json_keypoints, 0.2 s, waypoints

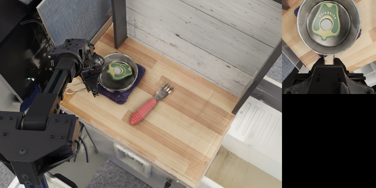R 288 174 39, -1 0 -100, -50 -87 0, 20. Camera 79 -111 771, 32 22 -92, 56 -83 0
{"arm": {"points": [288.4, 173.6, 159.3, 297.5, 191.0, 39.2, 277.7, 156.4, 39.3]}}

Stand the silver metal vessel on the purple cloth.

{"arm": {"points": [288.5, 174.0, 156.2, 293.7, 184.7, 36.1, 281.1, 162.8, 36.3]}}
